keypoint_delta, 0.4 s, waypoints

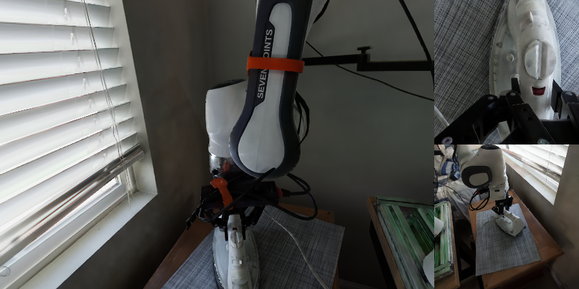R 15 404 440, 0 100 0, -100 0 -2, 35. Camera 509, -2 37 93, 100 6 0

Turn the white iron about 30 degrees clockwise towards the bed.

R503492499465500493536500506
